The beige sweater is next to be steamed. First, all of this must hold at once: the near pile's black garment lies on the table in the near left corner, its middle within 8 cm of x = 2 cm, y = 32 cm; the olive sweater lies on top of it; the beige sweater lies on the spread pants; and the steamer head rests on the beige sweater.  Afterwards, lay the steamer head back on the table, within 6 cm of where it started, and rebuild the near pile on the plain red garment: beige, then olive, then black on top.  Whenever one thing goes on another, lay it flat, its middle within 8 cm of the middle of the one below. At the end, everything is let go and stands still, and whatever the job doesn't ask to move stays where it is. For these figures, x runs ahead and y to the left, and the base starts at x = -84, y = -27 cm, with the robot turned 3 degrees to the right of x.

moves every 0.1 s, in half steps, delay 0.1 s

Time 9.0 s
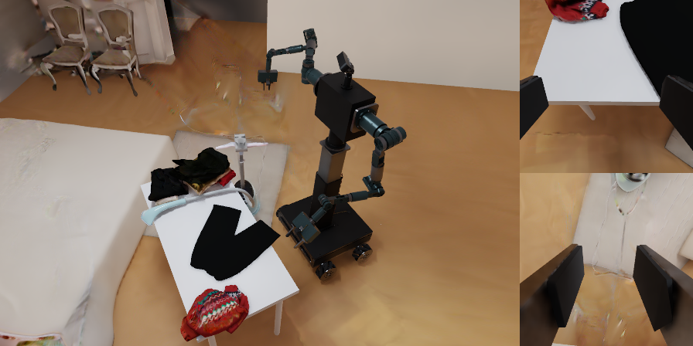C545 R508886878494600500401494484035e590782862 L543918533434566464452500588081e669877595 E472549

B517511509
B516511509
B516511509
B516511510
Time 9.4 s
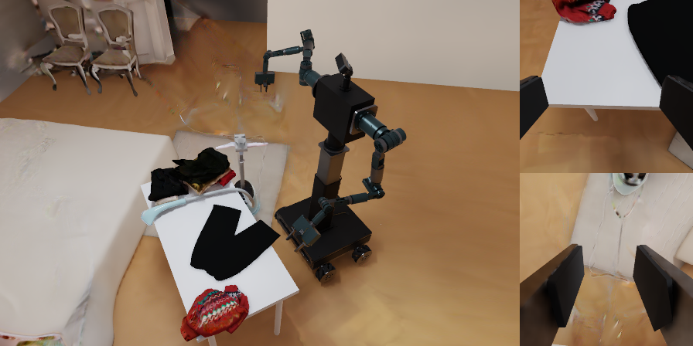C545 R502886872494600500402494483035e585782857 L543918528434566463451500587081e668877591 E472549

B516511509
B517511509
B517511509
B517510509
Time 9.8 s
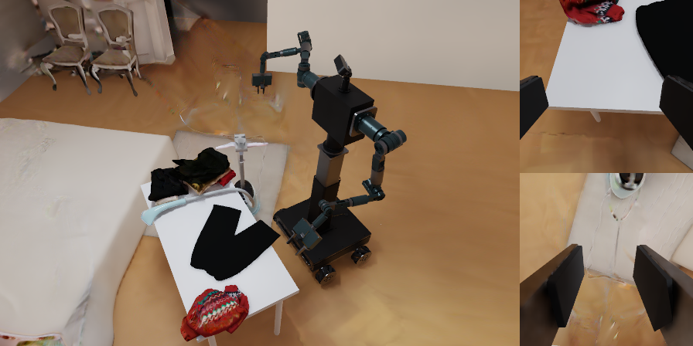C545 R496886865494600500402494481035e579782852 L544918522435566461449500586081e668877588 E472549

B516510509
B516510509
B516511509
B516511510
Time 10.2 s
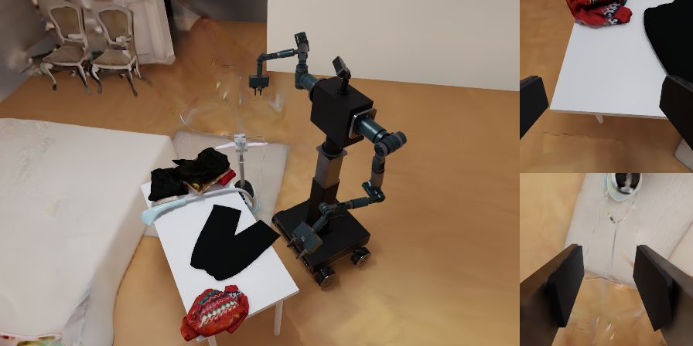C545 R491886859494600500402494479035e574782847 L544918516436566460448500585081e667877584 E472549

B516511510
B517511509
B517510509
B517510509
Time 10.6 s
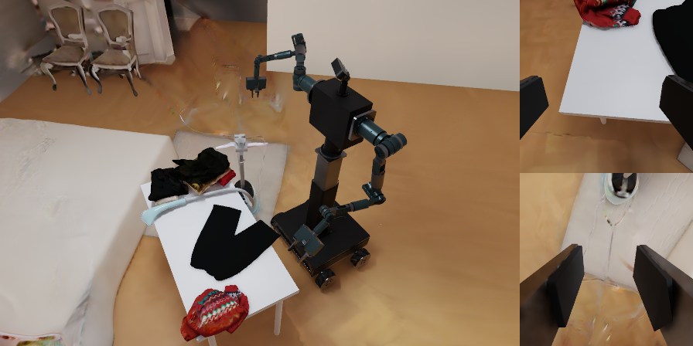C545 R485886852494600500403494477035e569782842 L545918510437566459446500584081e667877581 E472549

B517510509
B516511509
B516511509
B516511509
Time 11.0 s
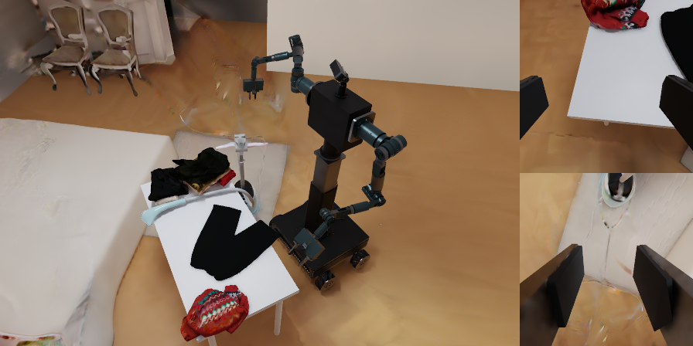C545 R480886845494600500403494476035e564782837 L546918505437566458444500583081e666877577 E472549

B516511509
B516511509
B517511509
B517510509
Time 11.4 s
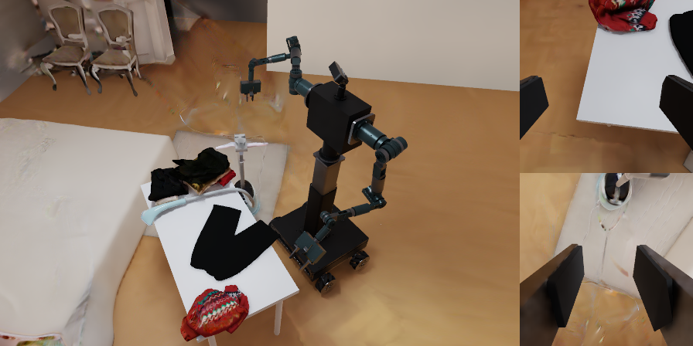C545 R475886838494600499404494474035e559782831 L547918499438566457443500582081e666877574 E472549

B517510509
B517510509
B516511510
B516511509
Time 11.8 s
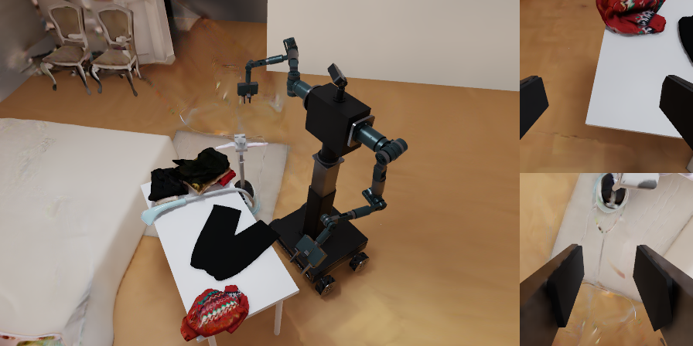C545 R470886831494600499404494472035e554782826 L548918493439566456442500581081e666877570 E472549

B516511509
B516510510
B517510509
B517510509
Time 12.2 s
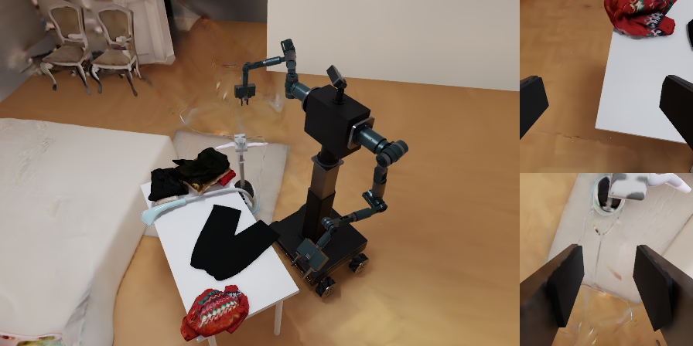C545 R465886824494600499405494471035e549782820 L549918488440566455440500580081e666877566 E472549

B517511509
B516511509
B516511509
B516510509
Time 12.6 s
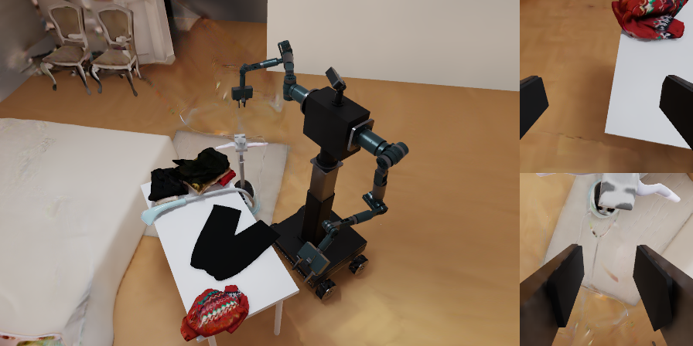C545 R461886816494600499405494469035e545782814 L551918482440566454439500579081e665877563 E472549

B516510509
B517510509
B517511509
B517511509
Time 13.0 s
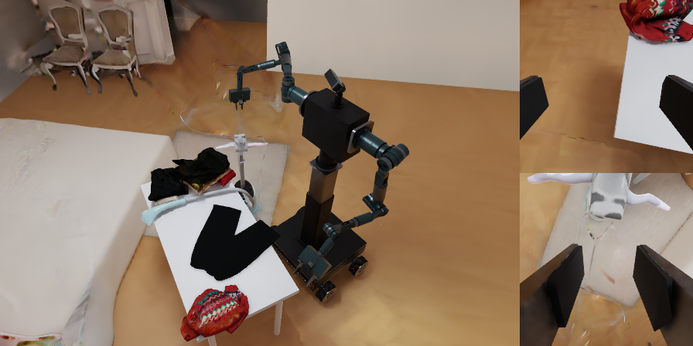C545 R456886809494600499406494467035e540782809 L552918476441566453437500578081e665877559 E472549

B517511509
B516510510
B516510510
B516510509
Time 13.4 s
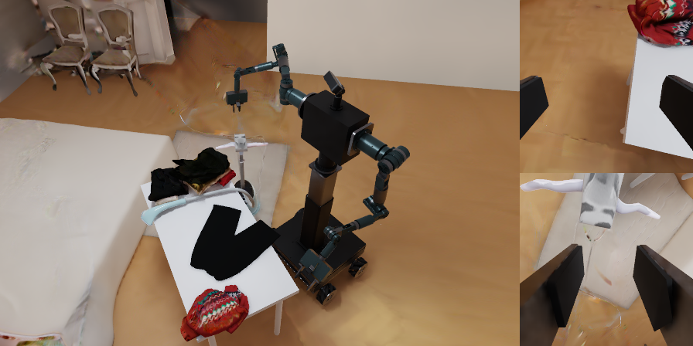C545 R452886802494600499406494465035e536782803 L554918471442566452436500577081e665877556 E472549

B516510509
B517511509
B517511509
B517511509
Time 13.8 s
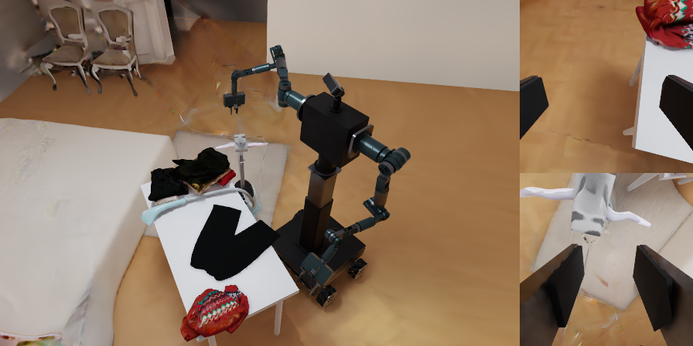C545 R447886794494600499407494464035e531782797 L555918465443566450435500576081e666877552 E472549

B517511509
B516510509
B516510509
B516510509
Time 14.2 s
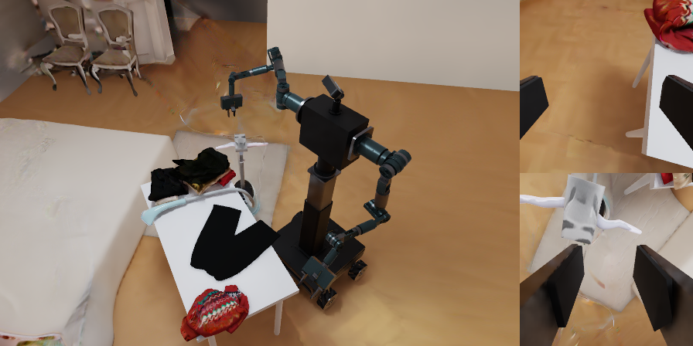C545 R443886787494600499408494462035e527782791 L557918460444566449433500574081e666877549 E472549

B516510509
B517511509
B517511509
B517511509
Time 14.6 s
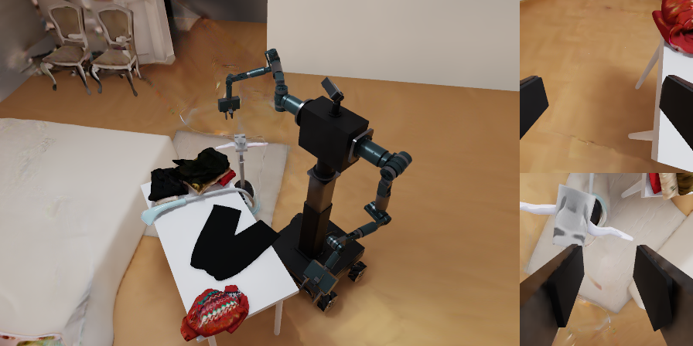C545 R439886779494600499408494461035e523782785 L559918454445566449432500573081e666877545 E472549

B517510509
B517510509
B516510509
B516510510
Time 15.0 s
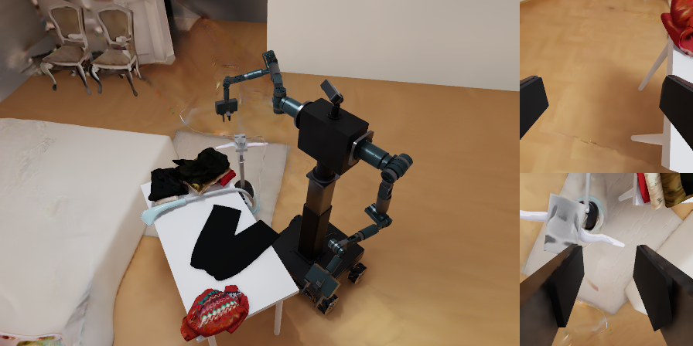C545 R435886772494600498409494459035e519782778 L560918449446566448431500572081e666877541 E472549

B516510509
B516510509
B517511510
B517511509
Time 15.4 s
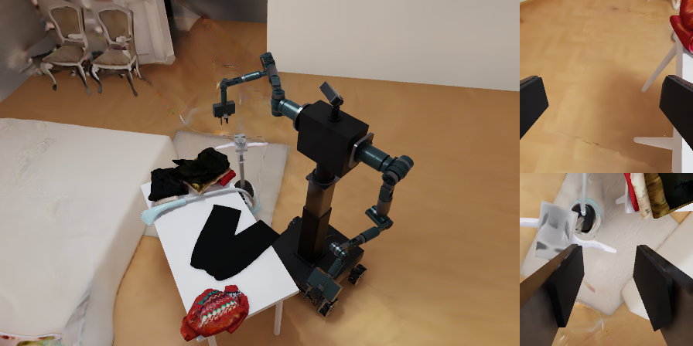C545 R431886764494600498410494457035e515782772 L562918443447566447429500571081e666877538 E472549

B517511509
B517510509
B517510509
B516510509
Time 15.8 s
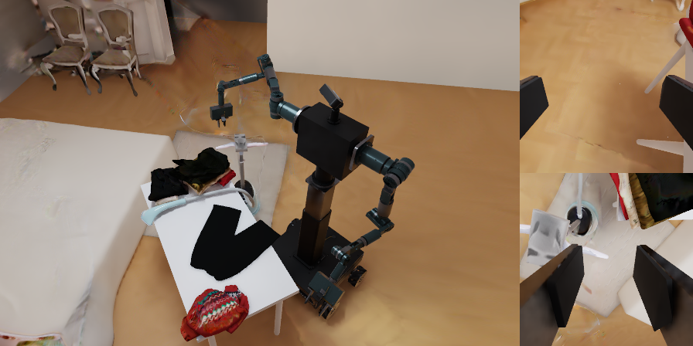C545 R428886756494600498411494456035e511782766 L565918438448566446428500569081e667877534 E472549

B516510509
B516510509
B517510509
B517510509
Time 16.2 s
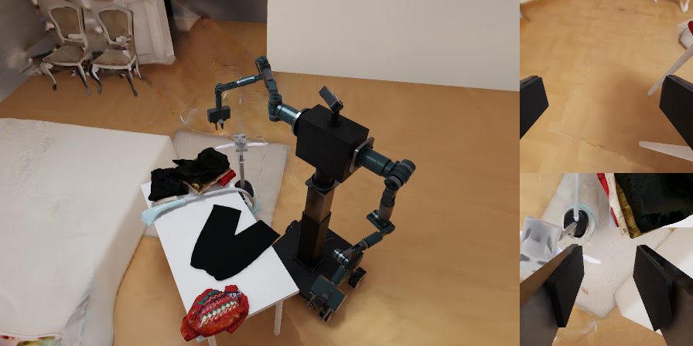C545 R424886748494600498411494454035e508782760 L567918433449566445427500568081e667877531 E472549

B517511509
B517511510
B516511510
B516510509
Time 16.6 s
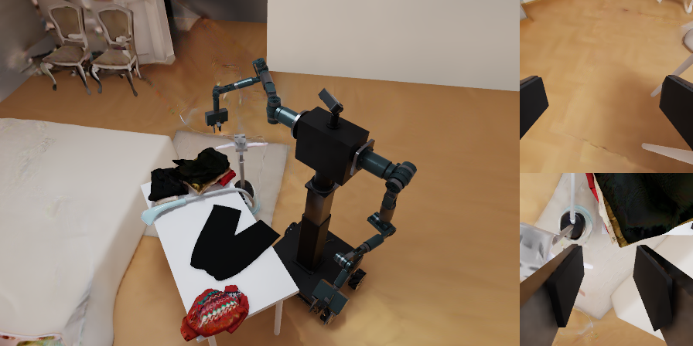C545 R421886740494600498412494453035e504782753 L569918427450566444426500567081e668877527 E472549

B516510509
B517510509
B517510509
B517510509
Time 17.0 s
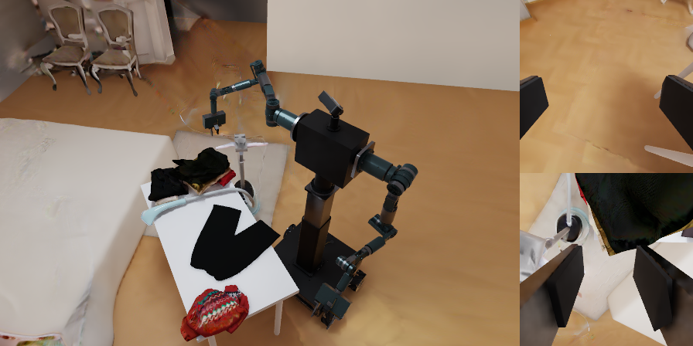C545 R418886732494600498413494451035e501782747 L571918422451566443424500566081e668877524 E472549

B517510509
B516510509
B512508507
B508505504
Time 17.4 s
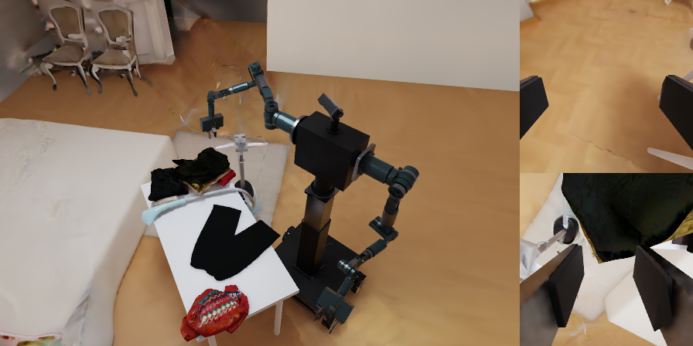C545 R415886724494600498414494449035e497782741 L574918417452566442423500564081e669877521 E472549

hold
hold
hold
hold
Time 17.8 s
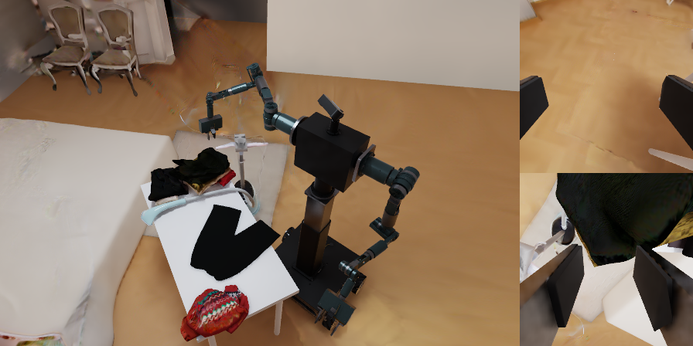C545 R414886722494600498414494449035e496783738 L575918415452566442423500564081e669877519 E472549

hold
R505518498498506499500e500508500
R521560495498516499500e501518503
R536588490500520500500e503524503
R532570489500516500500e504520501
R514528492498506499500e500510500
